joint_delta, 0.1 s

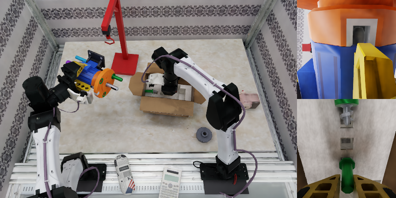R joints 35 117 107 -76 3 -47, 340 -77 133, 10 0 -100, 99 -14 9, 12. L joints 20 48 46 -11 53 99, 289 252 329, 79 -59 -14, -13 6 -99, 86. Camera -169 3 956, 49 2 -87, 0 -100 -2

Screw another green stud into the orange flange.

R505504564441508509488 L500500500500500500460
